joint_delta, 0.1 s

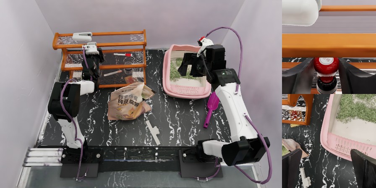R joints 8 72 77 -42 -10 10, 341 -221 300, 77 27 -58, 18 -96 -21, 87. L joints -8 109 57 62 -11 3, 542 260 227, 98 6 17, 7 -100 0, 40. Camera -181 8 963, 50 0 -86, 0 -100 0

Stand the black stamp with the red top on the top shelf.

L500496496524499498493
